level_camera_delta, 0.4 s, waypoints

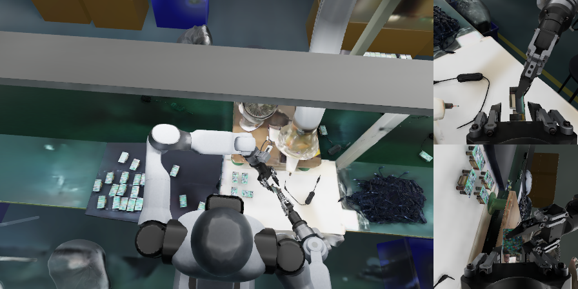R 307 1148 352, -36 24 90, -22 -96 17, 30. L 299 1152 370, 56 69 -46, -64 0 -77, 44. Camera 1270, 1 89 46, 100 -2 0

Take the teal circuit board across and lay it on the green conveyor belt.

R509498493500500500490 L497495501500500500506
